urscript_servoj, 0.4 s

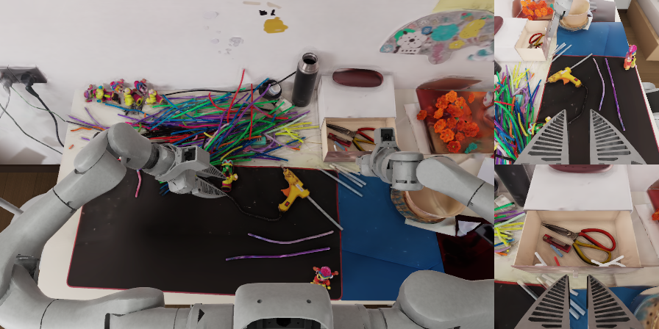R joints 18 -84 -92 -125 117 -28 -47, 505 -300 74, 46 1 -89, 2 -100 -1, 29. L joints 32 78 16 -133 -34 43 -66, 373 122 207, 2 -58 -81, -100 -2 -1, 35. Camera -15 40 1256, 39 1 -92, 0 -100 -1
servoj([0.3193, -1.4654, -1.6024, -2.1836, 2.0450, -0.4971, -0.8180]) # right
rq_move(194) # right
servoj([0.5645, 1.3680, 0.2707, -2.3217, -0.5990, 0.7524, -1.1567]) # left
rq_move(181) # left

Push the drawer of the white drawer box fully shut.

servoj([0.3173, -1.3217, -1.5356, -1.9854, 2.0525, -0.5741, -0.7849]) # right
rq_move(191) # right
rq_move(179) # left
